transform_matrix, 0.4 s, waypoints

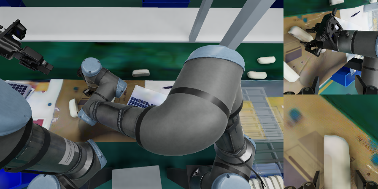R 471 255 23, 14 22 -97, 68 -73 -6, 58. L 431 370 291, -19 -68 -71, -18 -68 71, 62. Camera 88 -10 774, 43 0 -90, 0 -100 0
right matrix: 0.719 0.680 0.144 0.471 0.647 -0.730 0.219 0.255 0.254 -0.064 -0.965 0.023; gripper: 0.058
left matrix: 0.965 -0.179 -0.189 0.431 -0.260 -0.684 -0.681 0.370 -0.007 0.707 -0.707 0.291; gripper: 0.062

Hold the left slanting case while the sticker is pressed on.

right matrix: 0.717 0.682 0.143 0.471 0.649 -0.728 0.220 0.255 0.254 -0.065 -0.965 0.040
left matrix: 0.966 -0.179 -0.189 0.431 -0.260 -0.684 -0.681 0.370 -0.008 0.707 -0.707 0.291
